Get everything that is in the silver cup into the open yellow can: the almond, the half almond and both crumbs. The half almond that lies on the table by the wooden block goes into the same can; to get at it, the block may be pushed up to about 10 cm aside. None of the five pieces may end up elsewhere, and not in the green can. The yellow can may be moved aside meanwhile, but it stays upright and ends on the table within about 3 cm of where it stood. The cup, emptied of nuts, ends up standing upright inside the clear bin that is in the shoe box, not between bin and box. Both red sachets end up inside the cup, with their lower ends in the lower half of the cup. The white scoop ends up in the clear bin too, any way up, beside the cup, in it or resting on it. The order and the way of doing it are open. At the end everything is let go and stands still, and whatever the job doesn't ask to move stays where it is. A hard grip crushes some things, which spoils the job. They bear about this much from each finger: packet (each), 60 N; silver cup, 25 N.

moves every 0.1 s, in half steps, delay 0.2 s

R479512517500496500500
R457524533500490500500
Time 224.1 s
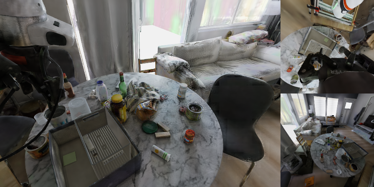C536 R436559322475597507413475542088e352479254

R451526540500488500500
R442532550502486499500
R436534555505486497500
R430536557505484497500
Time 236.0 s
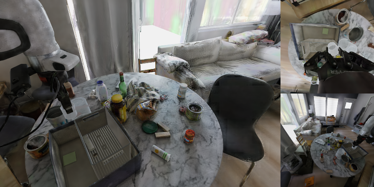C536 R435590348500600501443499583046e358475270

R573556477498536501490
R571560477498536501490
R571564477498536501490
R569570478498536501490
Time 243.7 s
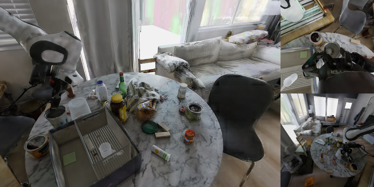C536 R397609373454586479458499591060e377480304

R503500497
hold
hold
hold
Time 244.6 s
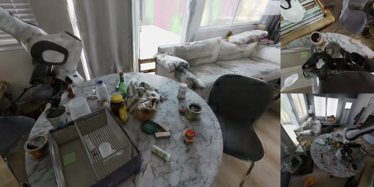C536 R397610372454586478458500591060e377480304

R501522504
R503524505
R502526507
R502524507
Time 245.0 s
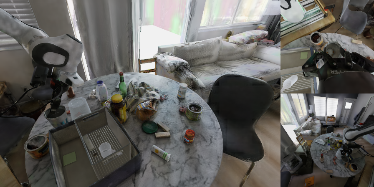C536 R396612372454586477458501591060e378481305

R502526507
R502526507
R503524505
R503526505
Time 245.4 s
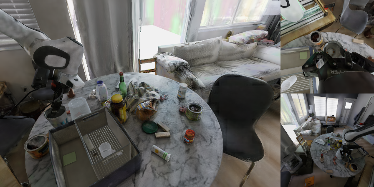C536 R397615372454586477458502591060e379482307

R501526504
R501524504
R501526504
R501526504507498498500
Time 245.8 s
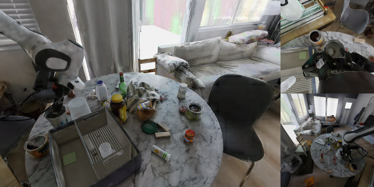C536 R397617372454586477458502591060e379483308

R499524504507498498500
R499524504506498500500
R499524504506498500500
R499524502506498500500
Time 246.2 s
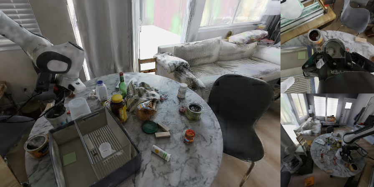C536 R397619372454586477458502591060e380483310

R501528504506500500500
R501532504506500500500
R501532504506500500500
R501536504506500500500
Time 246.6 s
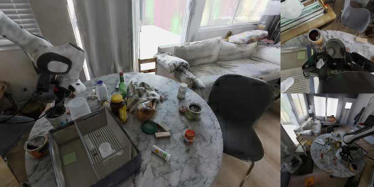C536 R397620372454586476458502591060e380484310

R501542504506500500500
R501542504506500500500
R501544504506500500500
R500500500500500500500
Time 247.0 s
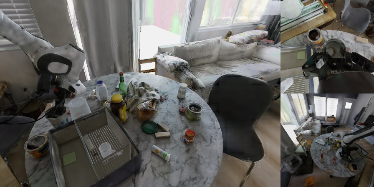C536 R397621372454586476457503590060e381484311

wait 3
R500490500
R500480500
R500454500
R501432498
R499408498
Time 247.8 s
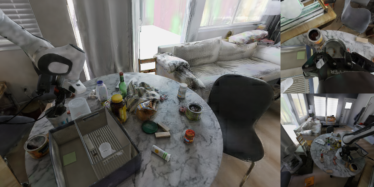C536 R397620372454585475457503590060e380483310

R499394496
R497398495
R498408493
R496438493
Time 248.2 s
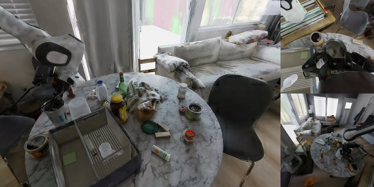C536 R397608373454585475457503590060e378481306

R496466493
R496486493
R498496493
R498498493
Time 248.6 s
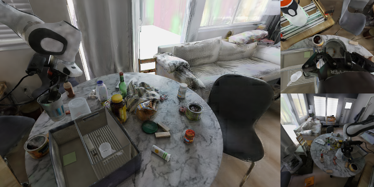C536 R397600373454586476457503590060e375479301

R497498495
R497498495
R495498494
R495498494
R497498495
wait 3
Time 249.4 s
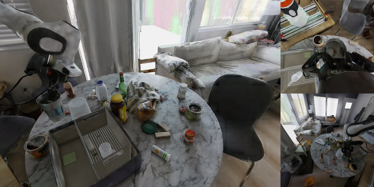C536 R397600372454586476457503590060e375479300

hold
hold
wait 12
R496488486503508490500
R491472473507518481500
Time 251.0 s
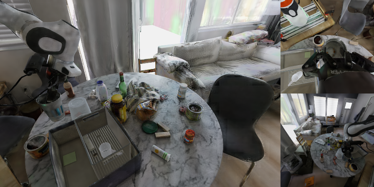C536 R397600372454586476457503590060e374478299

R485460458511526470500
R478450448515528463500
R470448444514530458500
R467452443513532456500
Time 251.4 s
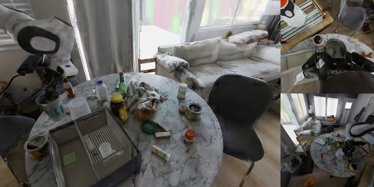C536 R397597370462591483468504595060e369476291

R466460444511532455500
R470466446511532455500
R474472447509532455500
R478474446507534454500
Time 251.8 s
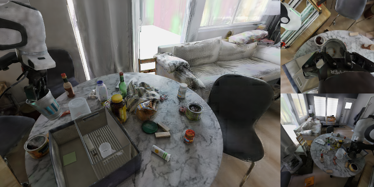C536 R393591364480598493485504599060e356475273

R483478443503534453500
R489482443501534452500
R496488441499534452500
R502492442499536452500
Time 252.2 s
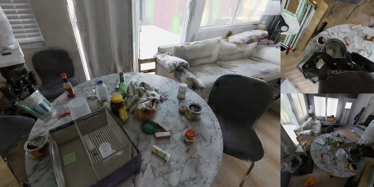C536 R388588358501600495502505600060e343479258

R508498442497536453500
R515502442494536455500
R519508443490536455500
R521512442487536457500
